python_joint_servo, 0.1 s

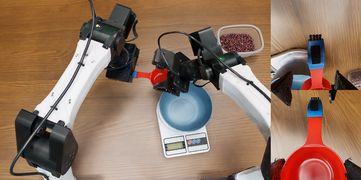R joints 18 95 67 -37 -37 -48, 328 -35 160, 15 68 -72, 97 -24 -3, 63. L joints -25 108 99 -71 13 -101, 343 52 183, 5 -27 -96, 96 -25 12, 48. Camera 33 42 912, 33 0 -95, -4 -100 -1
right.servo_j([0.321, 1.658, 1.165, -0.653, -0.653, -0.840])
right.gripper.move(0.063)
left.servo_j([-0.429, 1.891, 1.735, -1.248, 0.225, -1.763])
left.gripper.move(0.048)

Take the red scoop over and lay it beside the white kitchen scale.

right.servo_j([0.291, 1.627, 1.141, -0.650, -0.659, -0.852])
right.gripper.move(0.056)
left.servo_j([-0.390, 1.830, 1.790, -1.338, 0.240, -1.719])
